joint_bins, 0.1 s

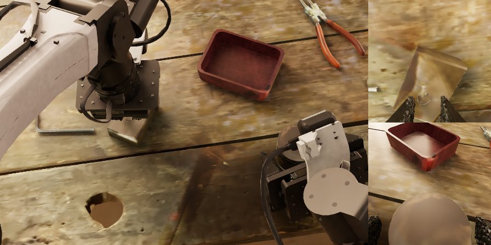R joints 46 101 13 57 31 17, 291 -137 28, 88 16 -44, 19 -98 1, 86. L joints -33 128 104 -61 -2 -22, 384 73 46, 9 -1 -100, -19 -98 0, 25. Camera -2 6 761, 44 0 -90, -17 -98 -8

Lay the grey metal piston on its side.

128 128 128 128 128 128 126 128 128 128 128 128 128 68
